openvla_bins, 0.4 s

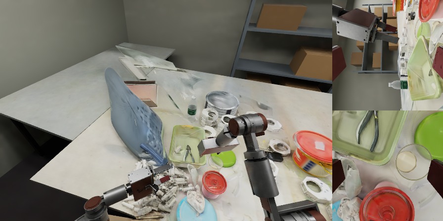R 214 212 782, -7 53 84, 98 -11 15, 84. L 4 269 679, 90 -25 35, -2 78 62, 84. Base. Camera 838, 1 -78 -62

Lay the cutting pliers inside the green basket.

140 135 114 131 121 123 255 128 128 128 128 128 128 254 128 128 127
